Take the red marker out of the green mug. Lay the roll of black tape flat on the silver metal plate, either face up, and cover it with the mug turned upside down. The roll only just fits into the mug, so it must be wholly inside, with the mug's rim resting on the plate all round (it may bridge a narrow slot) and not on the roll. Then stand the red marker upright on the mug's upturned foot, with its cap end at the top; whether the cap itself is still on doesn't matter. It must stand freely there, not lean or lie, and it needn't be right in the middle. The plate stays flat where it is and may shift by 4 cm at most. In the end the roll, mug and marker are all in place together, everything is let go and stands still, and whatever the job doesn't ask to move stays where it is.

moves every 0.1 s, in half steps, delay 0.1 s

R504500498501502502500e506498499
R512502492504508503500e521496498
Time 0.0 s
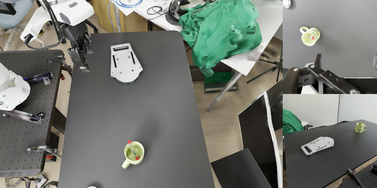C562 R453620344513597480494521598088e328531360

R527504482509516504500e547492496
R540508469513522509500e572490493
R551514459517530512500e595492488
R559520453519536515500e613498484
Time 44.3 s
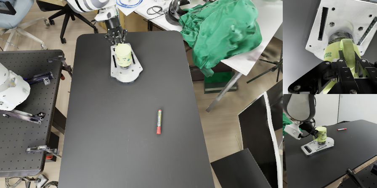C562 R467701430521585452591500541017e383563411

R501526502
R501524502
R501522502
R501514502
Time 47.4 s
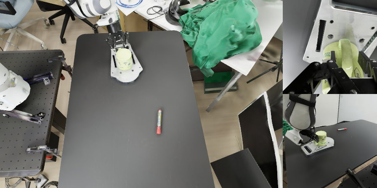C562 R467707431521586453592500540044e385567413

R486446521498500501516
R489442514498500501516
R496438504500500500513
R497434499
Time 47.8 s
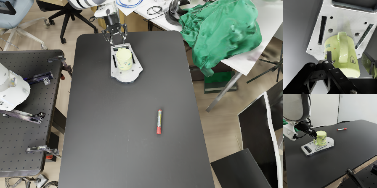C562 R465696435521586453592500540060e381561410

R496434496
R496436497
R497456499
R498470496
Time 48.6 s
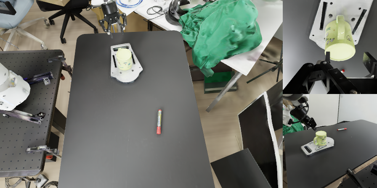C562 R465682435521586453592500540060e378554405

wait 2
R504500494500502500500e502500499
R519506479502506504500e516506496
R540516460505510511500e535514489
R562524440511514517500e555522481
R576532424514518520500e569528472
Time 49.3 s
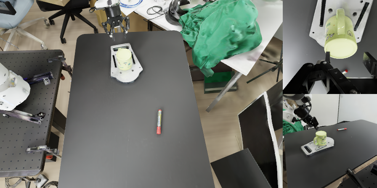C562 R470684428514587454594503535060e382555403

R581536408520520521500e576532460
R587540392524522521500e581536448
R592540376530522519500e583540434
R595540363534522514500e582542418
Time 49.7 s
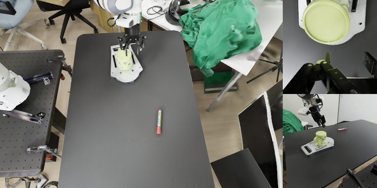C562 R489692403493595469597514519060e399563391

R590540354538522510500e577546408
R585538343538522505500e569548396
R577534336538522499500e557548391
R568530336538522495500e545546388
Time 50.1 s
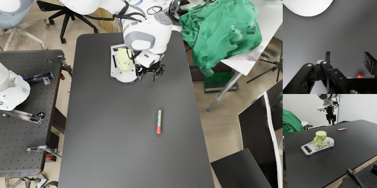C562 R506699368486599496599514505060e412571371

R555526338535520489500e532544390
R545520348531518487500e520540398
R533516365526516485500e509534411
R525510389520512486500e503530427
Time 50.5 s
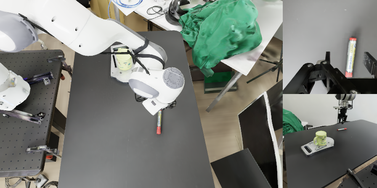C562 R515703334496598520600505493060e417578351

R515508419513508489500e500522446
R512504456507504492500e499514471
R508504489e500508491
R504502504
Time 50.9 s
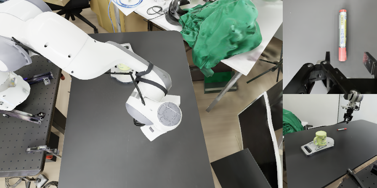C562 R517704322502597525599500489060e417582342

R503502505
hold
hold
hold
R502510504500502500480
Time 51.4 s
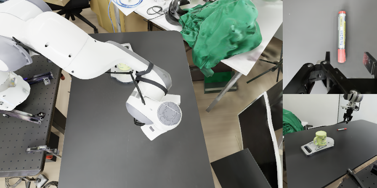C562 R517704323503597525599500489060e418582342

R502520508500502500480
R504540521500500500483
R505554529500500500493
R508562530
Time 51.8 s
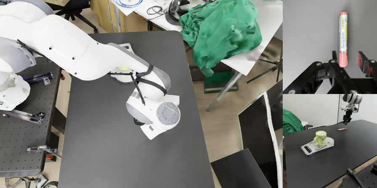C562 R517711326502597525599501489040e419586343

R507562523
R507548514
R505538511
R505520506
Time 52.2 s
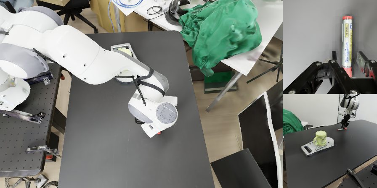C562 R518722330502597525599501488040e421592344

R503512505
R504504503502500499460
R504502503502500499460
R503502501500500500463
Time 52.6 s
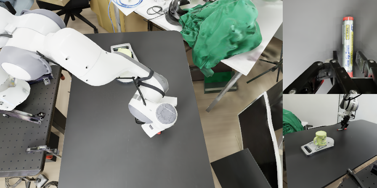C562 R518724330503597526599500488027e422594344

R503500501500500500473
R501500502500500500483
R500500500500500500483
R500490500500500500483
R500480500
R498454501
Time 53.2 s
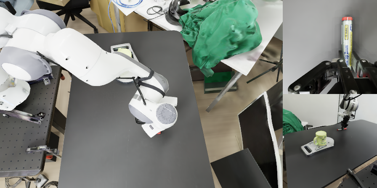C562 R519723330503597526599500488017e421592344

R496436500
R496426500
R494428501
R493432499
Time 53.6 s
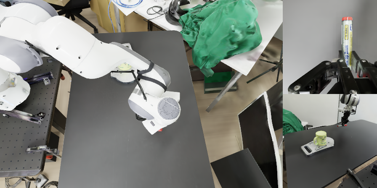C562 R519709330503597526599500488017e419584345

R495430498
R496430500
R496434500
R494452501
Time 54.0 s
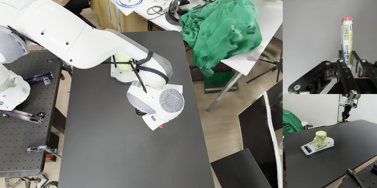C562 R519694330503597526599500488017e416576345

R495468498
R495490498
hold
hold
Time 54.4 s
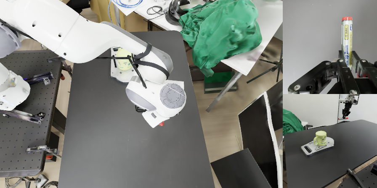C562 R518690330503597526599500488017e414573346

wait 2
R496500506499498503490e499498503
R488504526498496505490e500496509
R475512553497492513490e500496518
R461518578494490519490e501492529
R446520594489486523490e500492536
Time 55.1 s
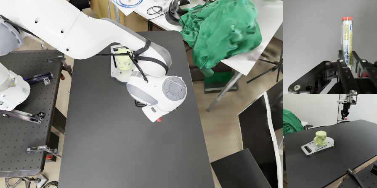C562 R513693340493597523599509494017e414572350

R435520602484482526490e498488541
R420520607480480528490e496488547
R411518607474478529490e495488552
R402514603467474528490e490486556
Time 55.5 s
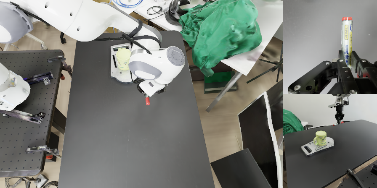C562 R499697360474596510596526505017e414571358

R399506593461472524490e487486558
R400498582455470518490e483484560
R407490569452468511490e479484560
R416482560448466504490e477484561
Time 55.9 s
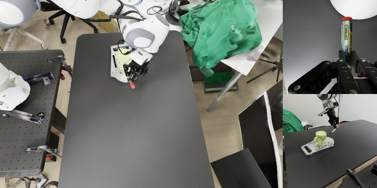C562 R476698381460586469588545515017e410568373

R430474553446464496490e472486561
R446464547446462487490e470486560
R461456551451460478490e467484555
R474450555455458469490e463484552
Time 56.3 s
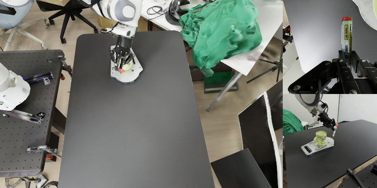C562 R465692391478571434586546521017e405565384

R486446561461458463490e463484547
R493442566466458459490e463488543
R499440574474458457490e463488539
R500442580481460458490e465488533
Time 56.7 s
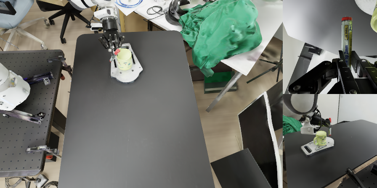C562 R462679407525548416587526541017e396562396

R498444581487462460490e467488528
R497448578493466463490e470490524
R493456571495468469490e473490518
R493462557499474476490e479492513
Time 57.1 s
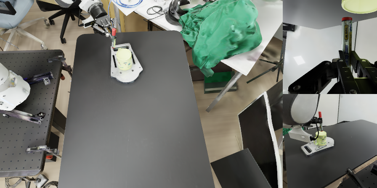C562 R461668425557531424578507562017e390560401

R494472541500482482490e487496509
R498486523502492490490e493498504
R501494506e499500503
hold
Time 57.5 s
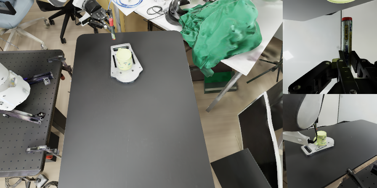C562 R461664430566526429573499568017e387559403

hold
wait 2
R506504495
R513510489
R525522474
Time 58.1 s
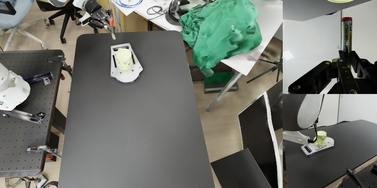C562 R462664429566526429573500568017e388559402

R534530465
R539534458
R540534460
R532536466
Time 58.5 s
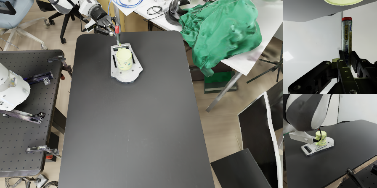C562 R469670421566526429573500568017e391561401

R527538473
R513534487
R507530496
R501524502
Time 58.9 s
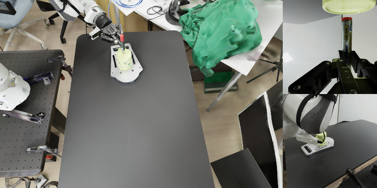C562 R473677417566526429573500568017e395564401

R501520502
R501512502
R501508502
R501506502
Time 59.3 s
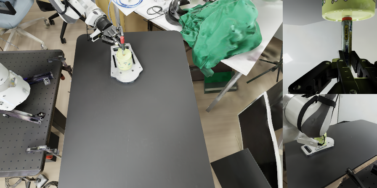C562 R473680417566526429573500568017e396566402

R501506502e492502511
R501504502e492502511
R498504501
R496504500501500502531
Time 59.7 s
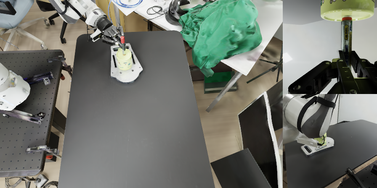C562 R473680418566525429573500568017e395567403

R497504499500500500531
R497504499500500500531
R500498500500500500521
R496494506500500500512
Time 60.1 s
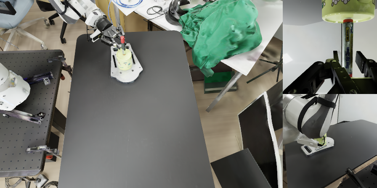C562 R473680417566526429573500568045e395566403

R492492511
R481486521
R471478528
R467462532499500498540
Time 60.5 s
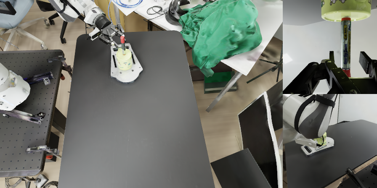C562 R471679420566526430573499568048e393565403

R468450530498500501540
R472446525498500501537
R474446524500500500528
R478460518500500500518
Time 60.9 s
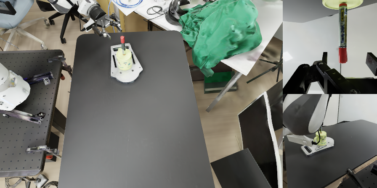C562 R464668427566526430573500569078e389561403

R483474511500500500510
R494490501
Re492498506
Re492500506
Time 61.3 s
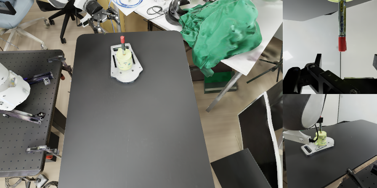C562 R462664429566526430573499568088e386558403

hold
hold
hold
hold
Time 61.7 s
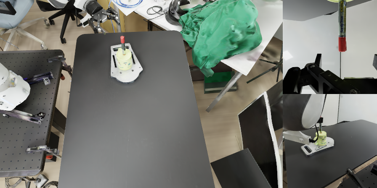C562 R462664429566526430573499569088e385558404

hold
hold
hold
hold
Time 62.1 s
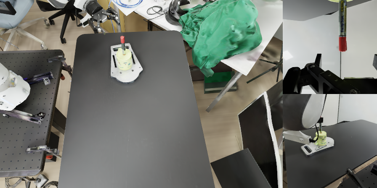C562 R462664429566526430573500568088e385558404

hold
hold
hold
hold
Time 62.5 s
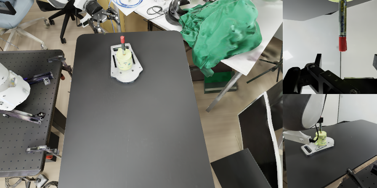C562 R462664429566526430573500569088e385558404

hold
hold
hold
hold
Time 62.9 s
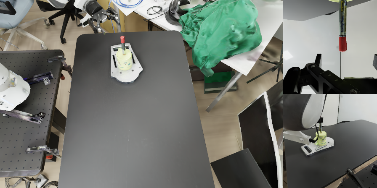C562 R462664429566526430573500569088e385558404

done
